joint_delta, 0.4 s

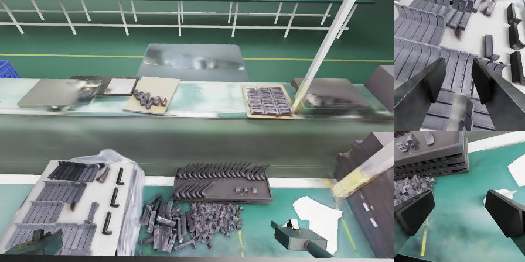R joints -133 67 93 -108 33 27 0, 338 -369 133, 61 15 -78, -1 -98 -20, 69. L joints -40 -95 77 -119 -18 30 8, 283 555 179, 64 8 -76, 22 -97 7, 34. Torso joints 392. Base. Camera 109 2 1003, 66 0 -75, 1 -100 1

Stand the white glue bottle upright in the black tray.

R382503586448489427444501 L500500500500500500500499
